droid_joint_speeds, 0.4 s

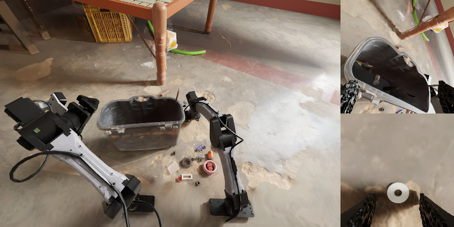R joints 18 143 119 -50 0 -2, 518 -57 14, 26 9 -96, 34 -94 0, 53. L joints 58 74 106 -84 52 -10, 236 361 427, 87 -9 -49, 34 -62 71, 94. Camera -101 56 850, 62 2 -78, 4 -100 1

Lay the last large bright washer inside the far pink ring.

[0.00, 0.00, 0.00, 0.00, 0.00, 0.01, 0.44, 0.00, 0.00, 0.00, 0.00, 0.00, 0.00, 0.00]
